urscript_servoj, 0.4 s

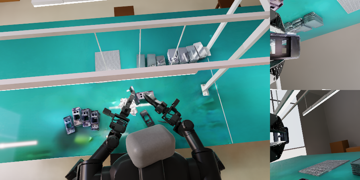R joints 4 -24 15 -95 -117 30 13, 471 -52 179, 72 69 9, -7 20 -98, 17. L joints 3 29 -39 -115 94 -19 7, 482 29 196, 90 -43 -7, -3 -23 97, 54. Camera 59 43 1290, 38 -2 -93, -9 -100 -1
servoj([0.0778, -0.4129, 0.2610, -1.6526, -2.0402, 0.5267, 0.2253]) # right
rq_move(208) # right
servoj([0.0598, 0.5131, -0.6842, -2.0047, 1.6450, -0.3238, 0.1274]) # left
rq_move(105) # left

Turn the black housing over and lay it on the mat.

servoj([0.0721, -0.4247, 0.2546, -1.6380, -2.0466, 0.5377, 0.2334]) # right
rq_move(210) # right
servoj([0.0698, 0.5286, -0.6760, -2.0197, 1.6578, -0.3209, 0.1257]) # left
rq_move(136) # left
